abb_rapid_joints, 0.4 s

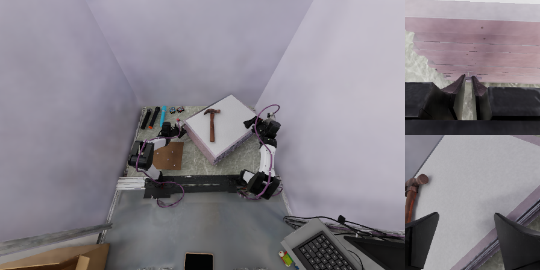R joints -24 62 51 -12 -31 21, 341 -351 252, 93 15 -33, -4 -85 -52, 87. L joints -12 94 42 25 37 18, 384 125 96, 57 -74 -35, -80 -61 0, 10. Camera -170 18 977, 51 -3 -86, -2 -100 3
T_ROB_R: MoveAbsJ [-24.4,62.2,51.3,-12.2,-31.2,20.9], vmax, fine, tool0;
T_ROB_R: g_MoveTo 86.6;
T_ROB_L: MoveAbsJ [-12.1,93.8,41.6,24.9,37.3,17.6], vmax, fine, tool0;
T_ROB_L: g_MoveTo 10.0;

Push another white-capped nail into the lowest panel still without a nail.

T_ROB_L: MoveAbsJ [-13.8,96.2,44.0,25.4,35.8,16.5], vmax, fine, tool0;
T_ROB_L: g_MoveTo 0.0;
